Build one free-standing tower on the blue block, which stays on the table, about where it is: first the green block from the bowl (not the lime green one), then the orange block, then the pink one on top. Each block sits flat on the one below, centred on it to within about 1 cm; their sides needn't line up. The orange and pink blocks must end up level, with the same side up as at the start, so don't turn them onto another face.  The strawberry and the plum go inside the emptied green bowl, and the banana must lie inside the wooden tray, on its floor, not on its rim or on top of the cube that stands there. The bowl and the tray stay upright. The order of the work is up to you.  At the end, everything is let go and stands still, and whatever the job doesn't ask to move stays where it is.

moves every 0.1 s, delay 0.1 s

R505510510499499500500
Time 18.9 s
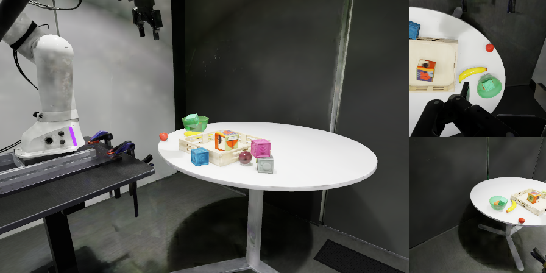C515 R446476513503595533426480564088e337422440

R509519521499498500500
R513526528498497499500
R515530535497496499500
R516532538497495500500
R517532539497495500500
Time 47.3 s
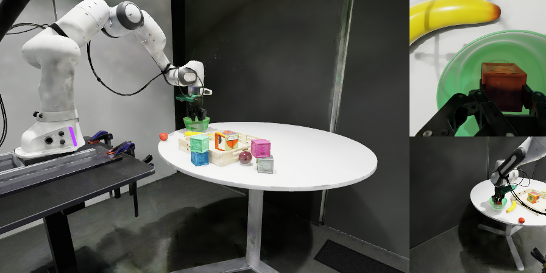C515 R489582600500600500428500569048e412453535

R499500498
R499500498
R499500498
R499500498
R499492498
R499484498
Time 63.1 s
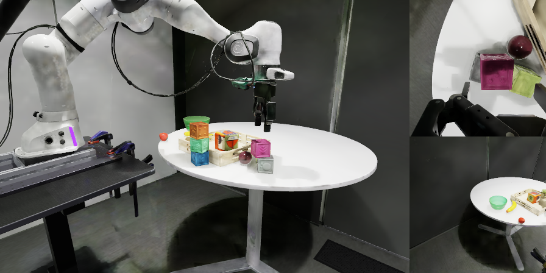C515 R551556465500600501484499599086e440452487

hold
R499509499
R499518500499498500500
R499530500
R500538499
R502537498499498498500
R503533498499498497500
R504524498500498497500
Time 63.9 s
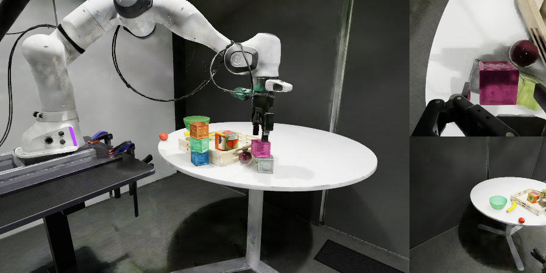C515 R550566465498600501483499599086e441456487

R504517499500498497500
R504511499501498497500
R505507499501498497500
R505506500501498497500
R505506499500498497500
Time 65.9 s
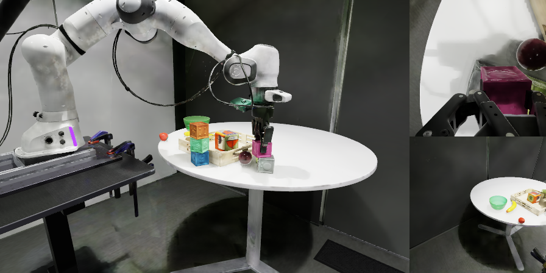C515 R551573465501600501482499598048e443459487

R498477500
R496467501
R485455504
R473445507
R455437511500501503490
R440434514500501504490
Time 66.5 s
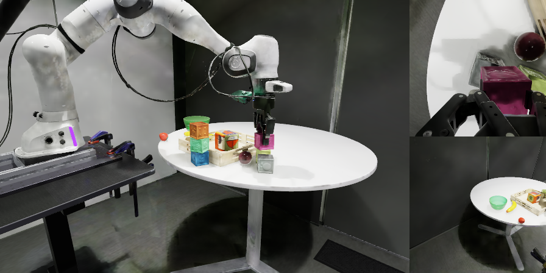C515 R552564465504600500482501598048e440454488

R445449512501501504490
R437452514501502504490
R431455514501502504490
R429458513500503504490
R429460515500503503490
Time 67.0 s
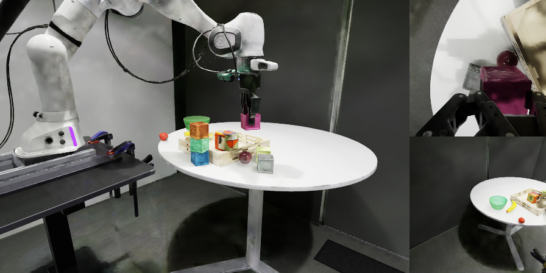C515 R539548468503600500482500598048e428436490

R431463516500503503490
R445473512501502502490
R446477511501502502490
R445478510500502502490
R441478510500503502490
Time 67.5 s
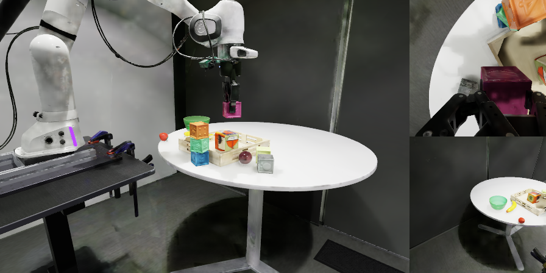C515 R523539473503600501483500599048e414423489

R451480510500502502490
R452483511501502502490
R455487510
R456490508
R459491508
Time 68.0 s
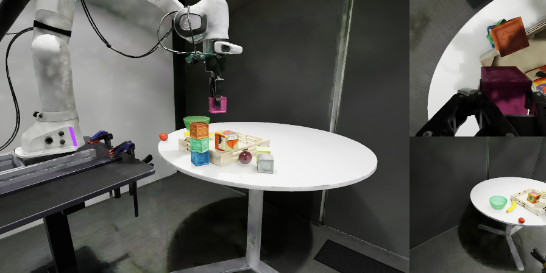C515 R510535476502600501484500599048e403415486

R464491507
R469492505
R473494504
R476495503
R478496503
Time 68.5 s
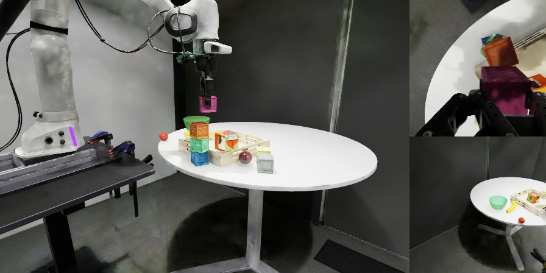C515 R502535478502600501484499599048e396412482

R479496503
R479496503
R482495502
R485494501
R487493500
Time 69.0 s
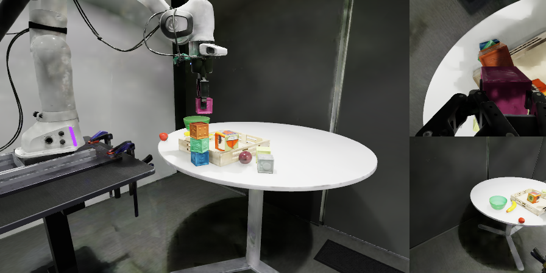C515 R499537479502600501484499599048e394411481

R488492500
R489492500
R489492500
R490493501
R492495501
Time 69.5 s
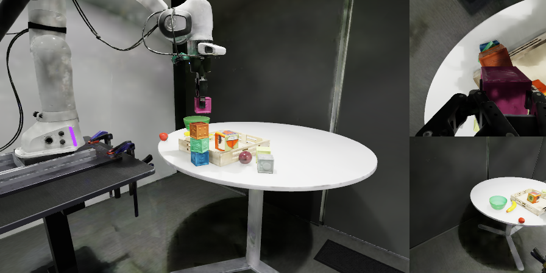C515 R497536478502600500485500599048e393411480

R494497500
R496499500
hold
hold
R502501500
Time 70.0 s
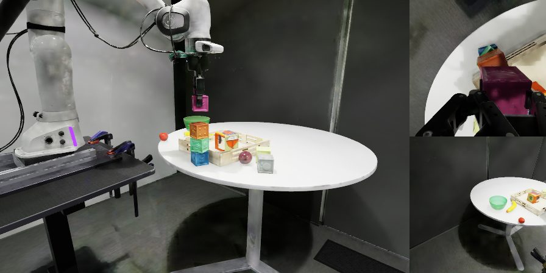C515 R495535479501600501485499599048e391410478

R502501499
R502501499
R502501499
R502501499
R502501499
R502501499
R502501499
R501509500501501500490
R500517501502501500490
R500516501
R501519501503500499490
R501519502503499498490
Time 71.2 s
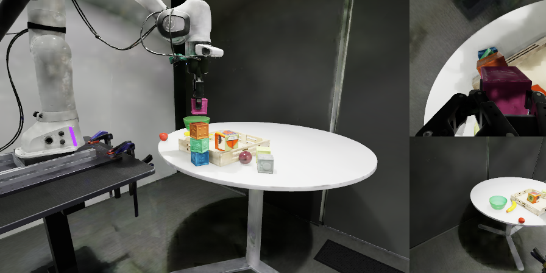C515 R494538479499600501487499599048e392411480

R501518502504499497490
R501516501503499497490
R501514501503499497490
R501513501502499498490
R502511501502498498490
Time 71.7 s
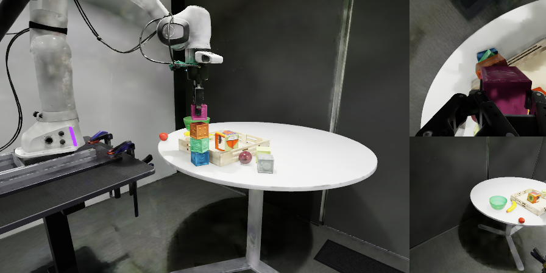C515 R494543479499600502487498599048e395412482

R502511501502498498490
R502511502502498497490
R502509502503499497490
R502507502503499497490
R502505502503499498490
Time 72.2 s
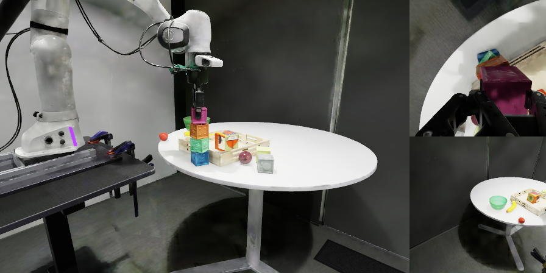C515 R494546479499600502487498599048e397413483

R502503502502499498490
R502503502502499498490
R502502502502499497490
R501502501502499498490
hold
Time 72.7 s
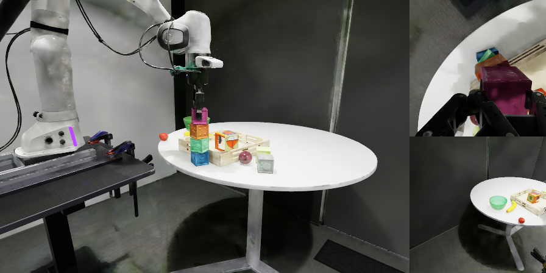C515 R495546479500600503487497599048e398413484

hold
hold
hold
hold
hold
R499499501500500500524
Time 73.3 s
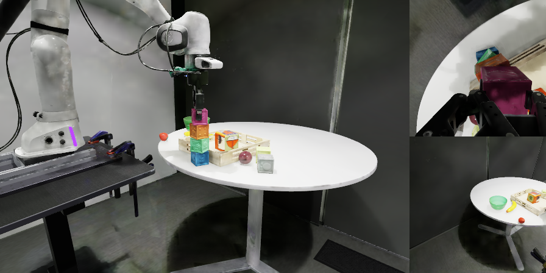C515 R495547479501600504486496599048e398413483

R499499501500500500524
R500499501500500500524
R500499501500500500518
R500498501500500500508
R500498500
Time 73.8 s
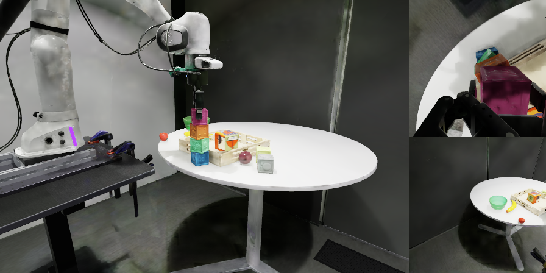C515 R495547479501600504486496599072e397413483

R500488500
R499478500
R500466499500502501500
R500456499501504502500
R503459497501506503500
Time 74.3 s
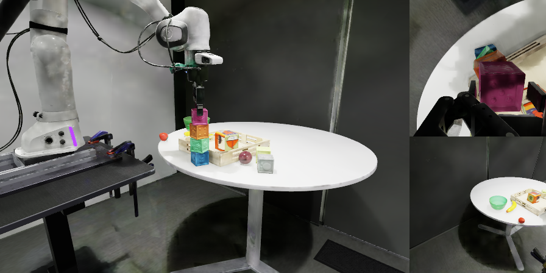C515 R495542480502600505485495599072e395412481

R507465496501506504500
R510477494500506504500
R514486493499506505500
R518495493499507505500
R523501494499508506500
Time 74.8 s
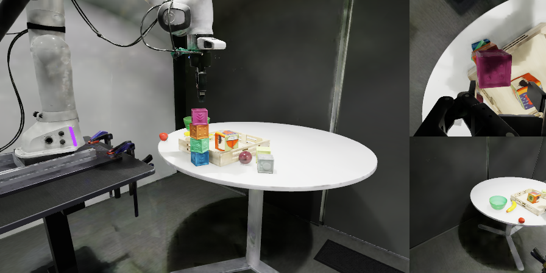C515 R498531480502600509490491599072e392411478

R533511493500511507500
R541520492500514508500
R541523492500513509500
R543530492500514509506
R544534494501515510506
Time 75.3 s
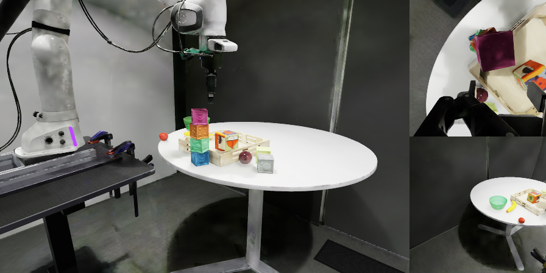C515 R508533479499599513504487599072e402415484

R545536495502516510505
R544539495503516511500
R544542495503517511500
R543543496503517510500
R541544497503516510500
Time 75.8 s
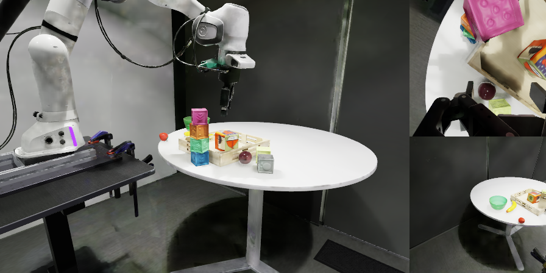C515 R521544477493598519524483596078e420427489

R540545498503516510500
R537544498503515510500
R531537499502512508500
R526535499502509507500
R522531501501508506500
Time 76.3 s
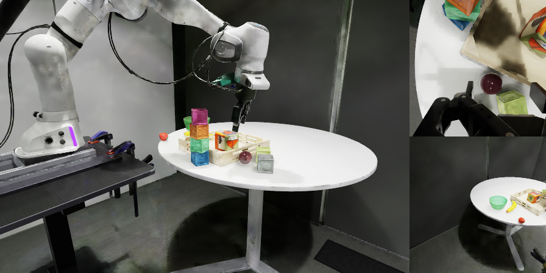C515 R532557476490596525541481589078e434442487

R518527502501507506500
R515524502501506506500
R513522502501505505500
R511519501501504505500
R508518501501504505500
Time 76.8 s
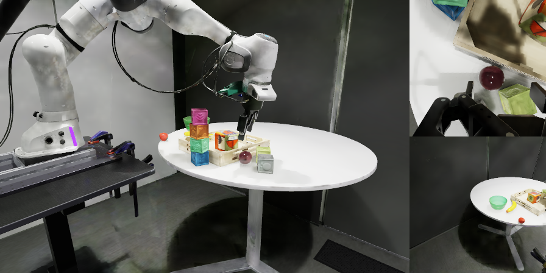C515 R538564476489596527547481586078e439451486

R507517501501503505500
R506516502501503505500
R506516502501503504500
R504514502501503504500
R502512502500503504500
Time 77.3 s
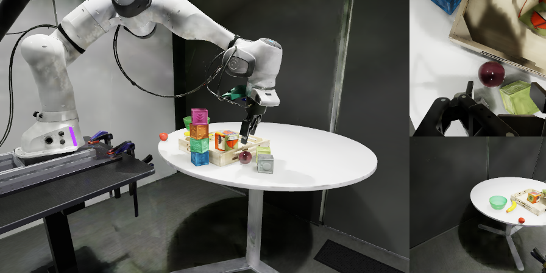C515 R541567475489595529550480585078e442455484

R501510503500502504500
R500508503500502504500
R499508503500501504500
R498508503500501504500
R499508501500501503500
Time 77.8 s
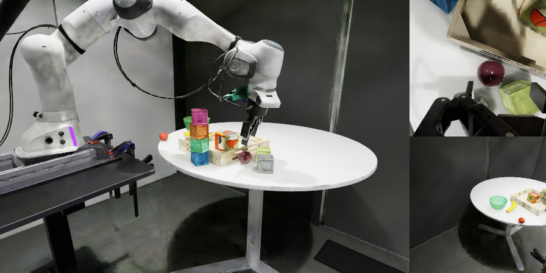C515 R541568476488595529551481584078e443457484

R500506500
R500503500
hold
R500498500
R500497500
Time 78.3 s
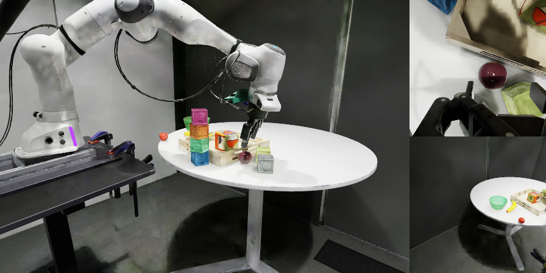C515 R541571476486595529552482583078e444460484

R499498500
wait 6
R497508502
R496517504
R496528505
R497537506
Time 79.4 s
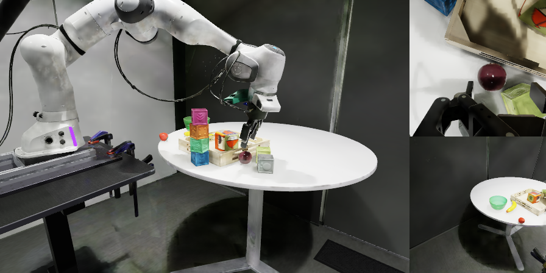C515 R540572477485594530552482583078e444460484

R500538504
R502535503
R503527502
R505521501
R506515500
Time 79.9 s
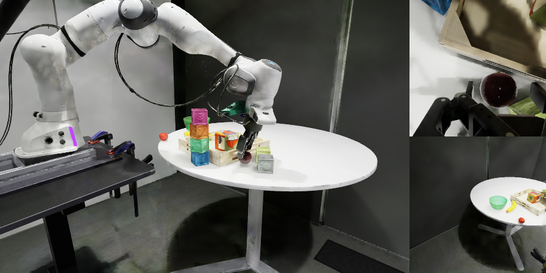C515 R538583479484594529553483583078e445464484

R506512499
R507511499
R507511499
R507510499500499497460
R507508499500499497460
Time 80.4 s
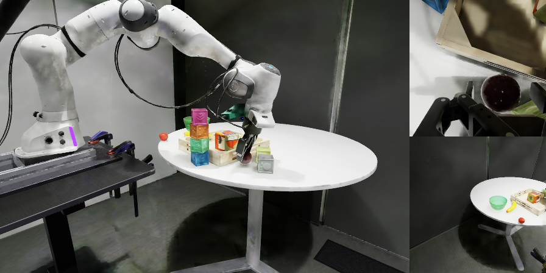C515 R537585480484594529553483583077e445466485

R507507499500499497460
R508506499500499497460
R508506499500499497460
R506506499500499497460
R505506499500499498460
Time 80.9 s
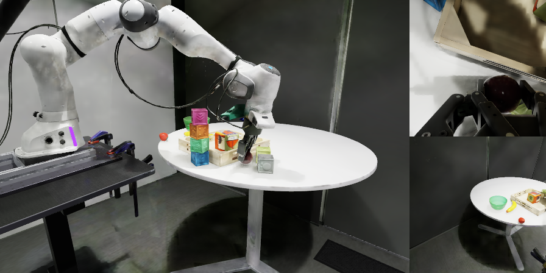C515 R538585480485594529553483583053e446466485

R503506498500500499460
R502506498
R501506498
R500506499
R499506499
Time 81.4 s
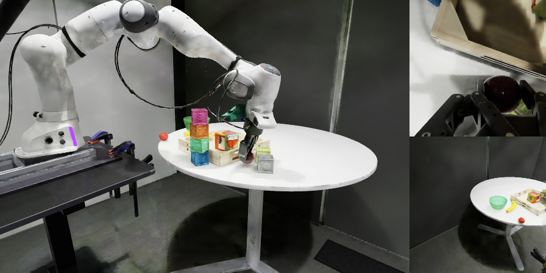C515 R540585480486594530552481583053e446466484

R499498499
R499491499
R498475499
R498459499
R495443503498499500490
R491430507497499500490
R482430516496499501490
R473434524496500502490
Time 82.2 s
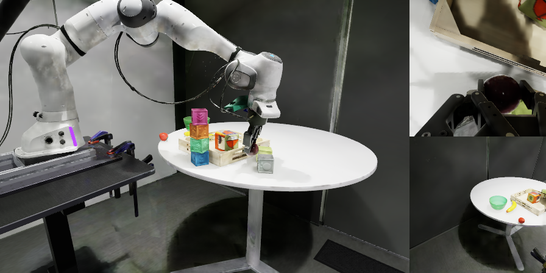C515 R544575480490595529550480584053e444461485

R463442537495500502490
R456448547494501501490
R455458548493501500490
R455466547493501500490
R456472542493501500490
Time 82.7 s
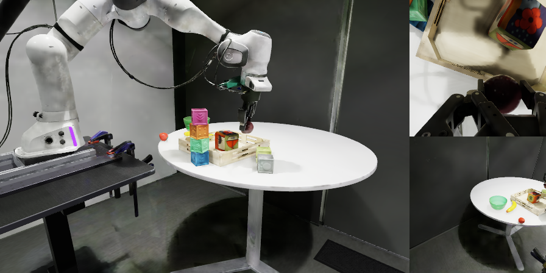C515 R539558496493597524547482586053e435447494

R462479526495502500490
R464482523495502500490
R464483525495502499490
R463483531494502499490
R467484525495502499490
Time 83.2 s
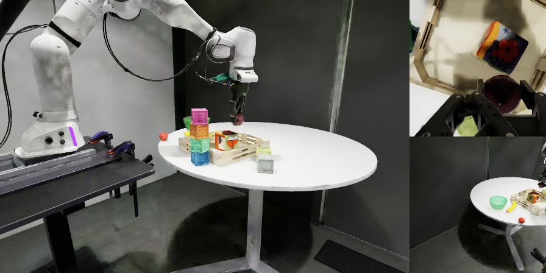C515 R532554510496598518546486588053e427438501

R466485528495501499490
R466486529494501499490
R465487532494501498490
R469487524495501499490
R468488526495501499490
